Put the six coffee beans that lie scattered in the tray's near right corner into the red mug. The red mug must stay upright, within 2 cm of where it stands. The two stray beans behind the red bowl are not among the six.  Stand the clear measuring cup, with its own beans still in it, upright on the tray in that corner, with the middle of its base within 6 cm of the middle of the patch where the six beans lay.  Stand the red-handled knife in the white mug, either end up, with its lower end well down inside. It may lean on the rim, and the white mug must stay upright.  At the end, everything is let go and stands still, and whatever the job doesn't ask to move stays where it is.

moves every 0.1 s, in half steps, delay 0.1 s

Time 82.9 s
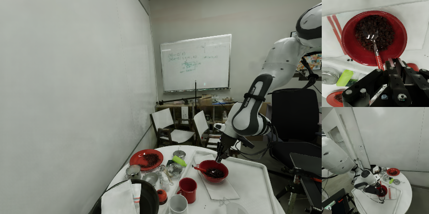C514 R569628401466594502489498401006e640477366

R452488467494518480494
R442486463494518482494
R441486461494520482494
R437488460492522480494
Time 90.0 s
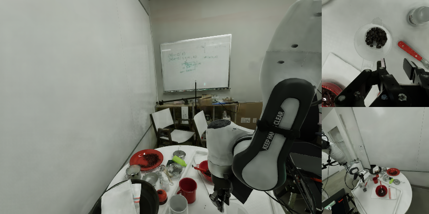C514 R551632341508600502418508444035e601472311

R508494491505512503500
R503500495505510503500
R501504494506510501500
R500506492506508501500
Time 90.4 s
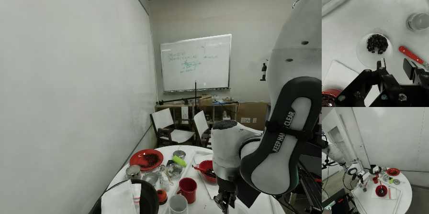C514 R554632339508600502415508448035e602471310

R498508491505508503500
R497510493505508503500
R497508497503506503500
R494508501503504503500
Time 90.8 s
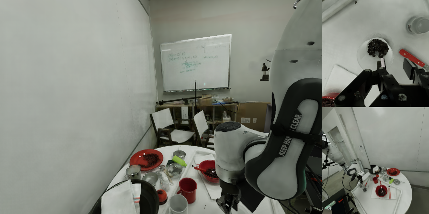C514 R556633337509600502414509450035e602471309

R489506504503504503500
R487504503
R487504503
R487504503
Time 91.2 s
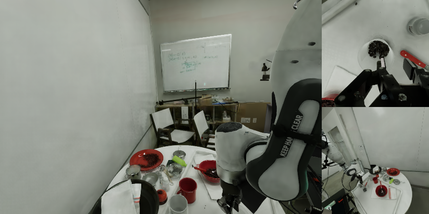C514 R556633336509600502413509451035e602471308

R487506503
R491506502
R493506503
R495506505
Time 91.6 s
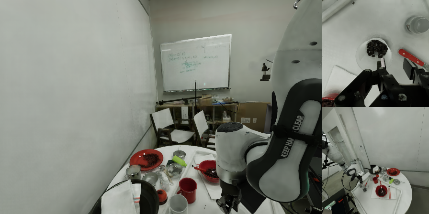C514 R555633336507600503413508452035e602471308

R496506507
R496504507
R497502505
hold
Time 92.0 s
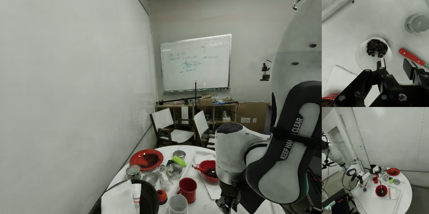C514 R555633337507600504413508452035e601472308

hold
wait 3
R504522499
R506546499
R506566499
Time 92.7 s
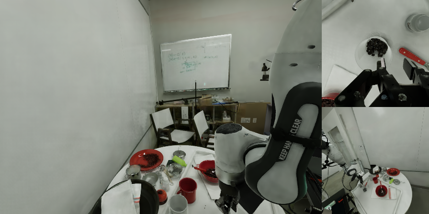C514 R555634337508600504413509452035e600473308

R504576501
R502568502
R499546504498498502466
R495526503498498502466
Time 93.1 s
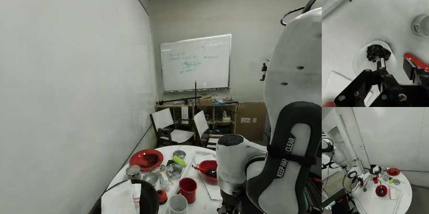C514 R557643337509599505412510453033e595479308

R492510500498498502469
R490502498497496503478
R492500498497498503487
R497500497
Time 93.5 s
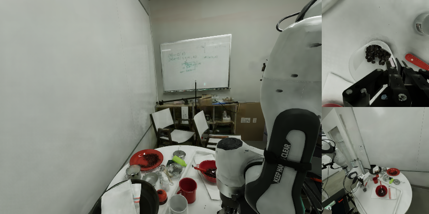C514 R556646337509599505412510453004e594482309

hold
hold
R500490502
R500480500
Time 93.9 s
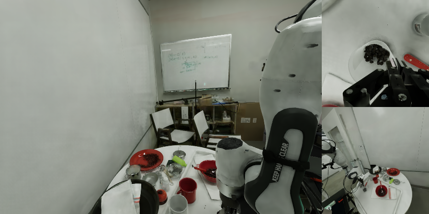C514 R556646337508600504413509452003e594481310

R500460500
R500442500
R502444498
R511452496
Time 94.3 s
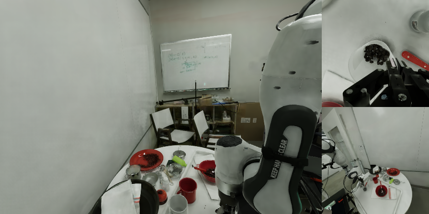C514 R554643338506600505412507453003e595480310

R519466490497498493497
R523476489497498493497
R522480490499498494497
R522482492499498494497
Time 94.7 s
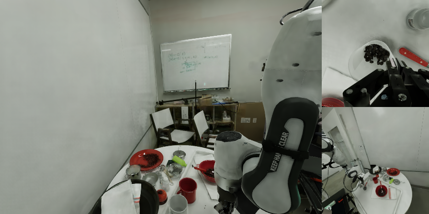C514 R554641338505600504412507452003e597478310

R516482493
R509484494
R505490497
R502496500
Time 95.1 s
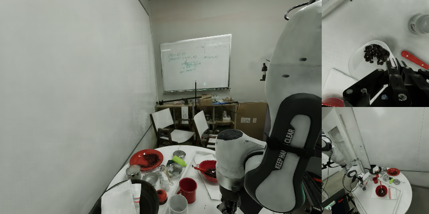C514 R556639337508600504413508452003e598476309

hold
R500504502
R498506502
R498504502
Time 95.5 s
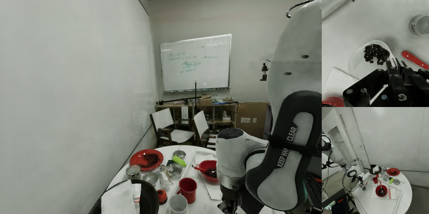C514 R556638337508600504413509451003e599475309

R498504502
R498504502
R498504502
R498504502
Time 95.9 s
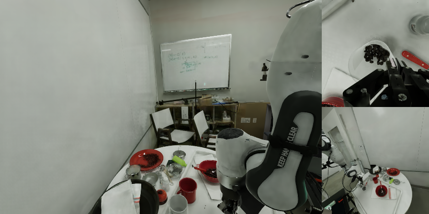C514 R556638337508600504413509452003e599475309

R498504502
R498504502
R498504502
R498504502
R498504502
R498504502
R498504502
R496504501
R496502501
R496502501
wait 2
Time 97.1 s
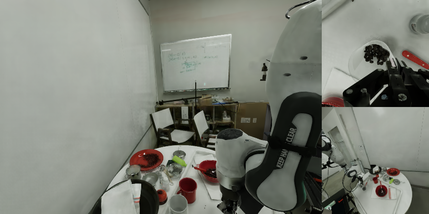C514 R556638337508600504413509452003e598476309

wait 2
R518500512
R537500528
R559498547
R577496559
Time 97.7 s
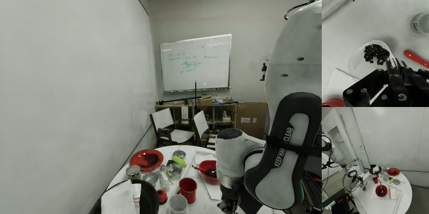C514 R557639338508600504412509453003e598476310

R587494561
R567490543
R563484538
R565480538499494504497
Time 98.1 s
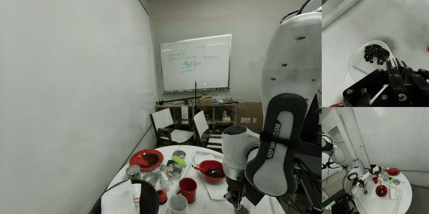C514 R567641348509599504412510454003e599476317

R574478546499494504497
R560476535
R562476544
R561476548
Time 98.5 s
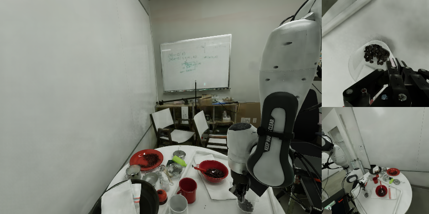C514 R577641356509600503412510453003e601475325

R568476555
R554476542
R551476548
R550476554
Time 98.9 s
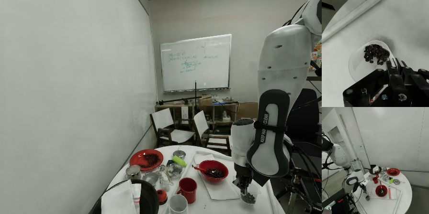C514 R584641363509600503412509453003e604474331

R554478565
R545478550
R543480556
R540480564
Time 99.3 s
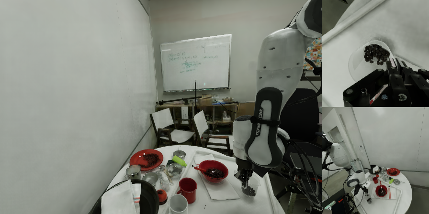C514 R591640372509600503412509453003e608474337

R541480576
R531480564
R530482570
R529484574
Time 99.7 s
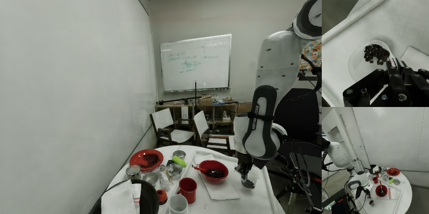C514 R596640383508600503412508453003e612474343

R532486582
R527490563
R529496567
R527502565
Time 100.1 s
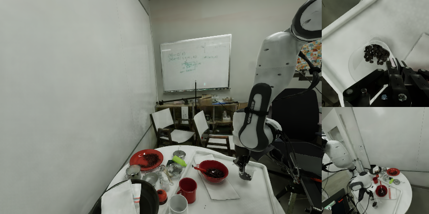C514 R600638393507600504412508453003e616474348

R527506567
R526508563
R519506543
R515516528
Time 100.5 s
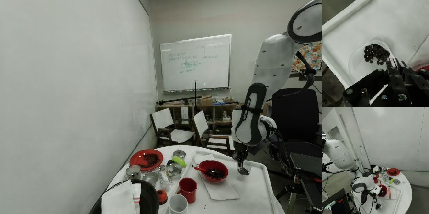C514 R603638403507600504412508453003e618476352

R509524516
R506528509
R504528509
R502524509
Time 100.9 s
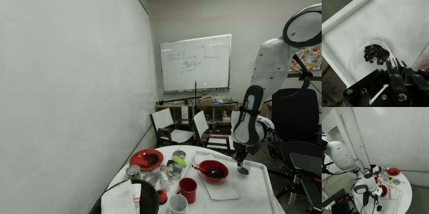C514 R605641405507600504412508453003e618478355

R502520511
R500518508
R501518506
R499516506
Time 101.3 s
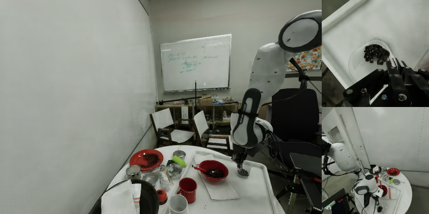C514 R605644406508600503412508453003e617481357

R499510506
R499506506
R501504506
R501504504
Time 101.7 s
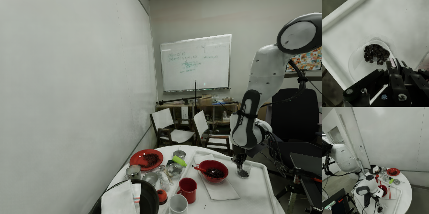C514 R605646406508600502412508453003e617482357

R501504504
R501504504
R501504504
R499504504
hold
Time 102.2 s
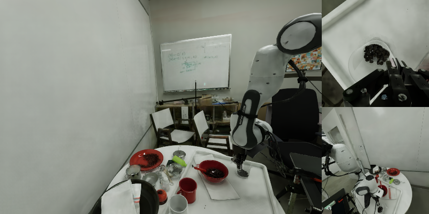C514 R605646406508600503413508452003e617482358

hold
hold
hold
R500500500502502500531
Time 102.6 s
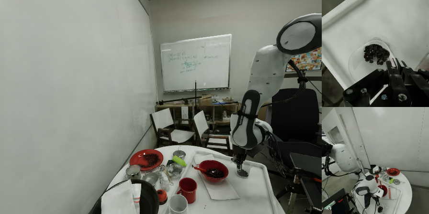C514 R605646407508600503413508451003e617482358

R500496500502502500531
R500496498500502500530
R500494498500502500520
R498464498500496500512
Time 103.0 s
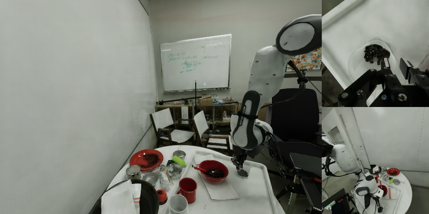C514 R605646407508600504413509451026e617483358

R498438500500488500500
R475418474498476502500
R454402447496468501500
R443420420494466499500
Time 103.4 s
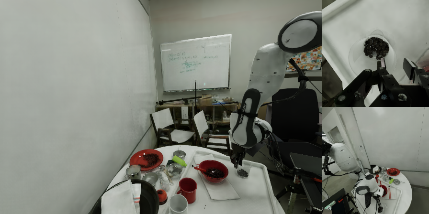C514 R603643408506600506417508445034e617481356

R437444403494468499500
R440466399493470496500
R460480418493478496500
R463486425495480497500
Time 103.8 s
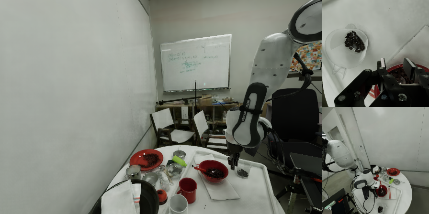C514 R591638398504600505427506432034e615476349

R462488429497478497500
R453490425497476497500
R461490434497480497500
R459492434498480498500
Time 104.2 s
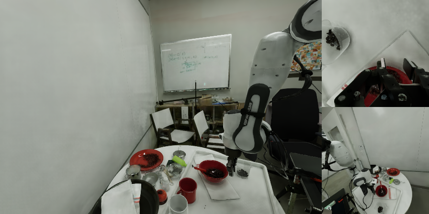C514 R583638389503600504435505424034e612476346

R457496434498478498500
R450500428498476498500
R460500440498480498500
R456502439498480498500
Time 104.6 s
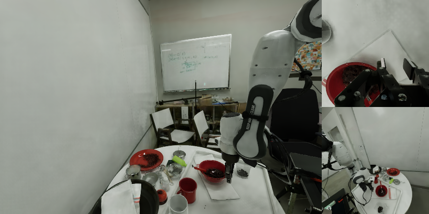C514 R576639381503600503443504418034e609476342

R451504443500478498500
R442506438500476498500
R452504449500480498500
R448506446500480498500
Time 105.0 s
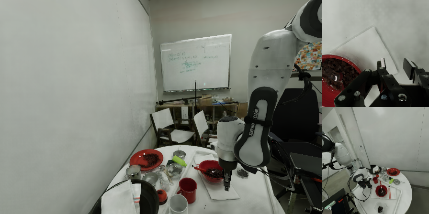C514 R567640370502600502454503411034e606477338

R447508444500478498500
R440508438500476498500
R452506449500480498500
R450506448498480498500
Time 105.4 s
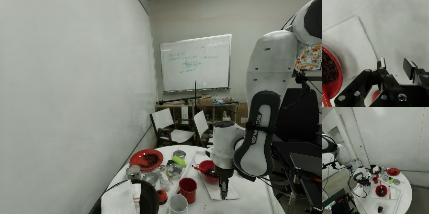C514 R559642362501600502464502407034e602479334

R448506446498478498500
R441508440499476496500
R454506449499480496500
R452506447499478494500
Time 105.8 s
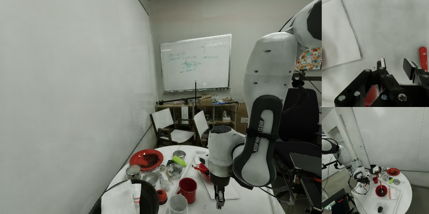C514 R550644354499600501474501403034e598482331

R449508442499476494500
R443508439499474494500
R454506449501480494500
R454516449501480494500
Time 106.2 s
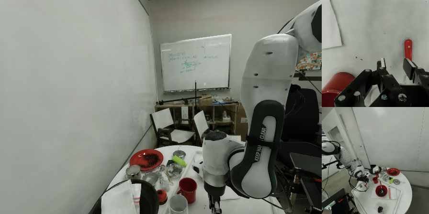C514 R541646345498600500485500401034e595485328

R457526452501480494500
R457530454501480494500
R463530462501482494500
R477534475501488494500
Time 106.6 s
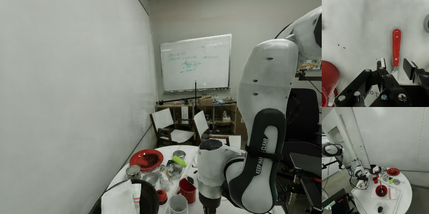C514 R535649338497600499493499400034e592488325

R488532487502494492500
R497530495502496492500
R498526500502496492500
R498520500501496494500
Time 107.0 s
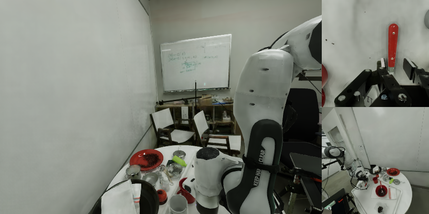C514 R531655335498600499497499400034e589494324

R498516500503498495500
R500508498503498495500
R500504498
R500504498
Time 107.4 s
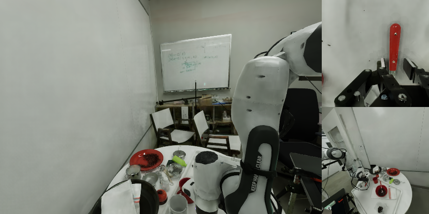C514 R531659335499600499497499400034e587498324

R500504500
R500504500
hold
hold
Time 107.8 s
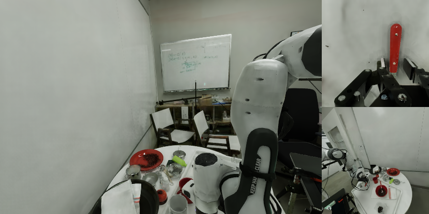C514 R531661335499600498497498400034e587499324

R500494500
R500492500
R502492500
R504492501
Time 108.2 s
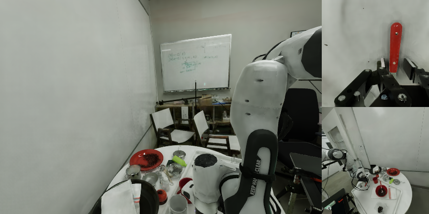C514 R531661335499600499498499400034e586500324

R506492501
R504492501
R504492501
R504492501
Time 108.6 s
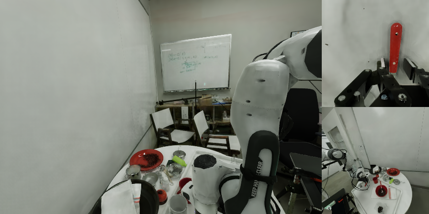C514 R531661335500600500499500400034e586500323

R502492500
R502494498
R504496499
R505498497
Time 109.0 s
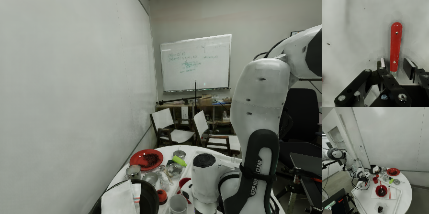C514 R531660335501600500498500400034e586499323

R505500497
R505500497
R504500499
hold
hold
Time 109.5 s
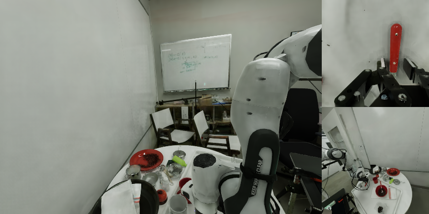C514 R531660335501600500498500400034e586499323

hold
hold
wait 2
R498498500500500502466
R498496500500500502466
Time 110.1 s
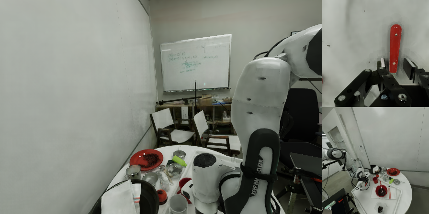C514 R531660335501600500498500400033e586499322

R498496500500500502469
R498498500500500502478
R498498500500500502487
R498500500500500502487
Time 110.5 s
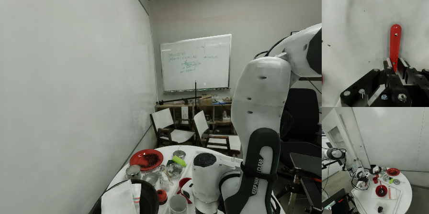C514 R531659335501600500498500400013e587498322

R504490499498500498487
R508480500499500494490
R526468491498506481490
R546458483498512471490
R566444477496516460490
R580436472497520454490
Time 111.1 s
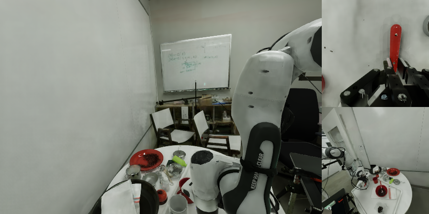C514 R535656334509600499495499400013e588495322

R589432474496520450490
R593432475496522450490
R568426467488532459490
R539420459484540468490
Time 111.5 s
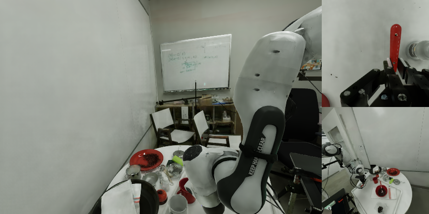C514 R548647330532595495486500401013e591488320

R508402455481548475490
R484384452478552479490
R465372452476554480490
R457368452473554482490
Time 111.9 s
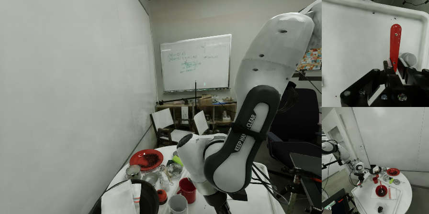C514 R552634326542589481464497407013e595482321

R450376457473554482490
R445386460473554482490
R435408470473554482490
R426426480473554482490
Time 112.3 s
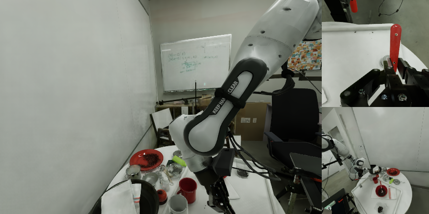C514 R546615322541582461441492420013e600476324

R416446492471554482490
R405460502471554482490
R397476513471554482490
R390486519469552481490
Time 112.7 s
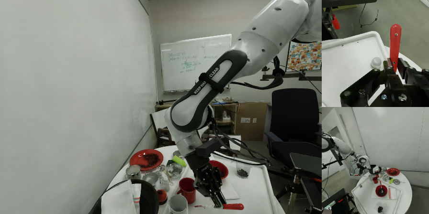C514 R538605323535575444421491439013e601478329

R386490525469552481490
R388492527469550483490
R408498517474538488490
R417498513476532489490
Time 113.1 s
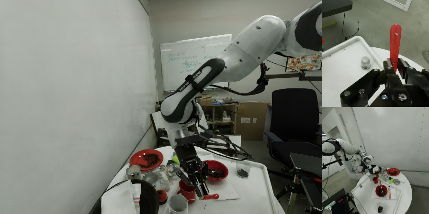C514 R527602328524566429408493462013e598486336

R425496509478530489490
R425494505479528492490
R434494504481524494490
R442494504481522494490
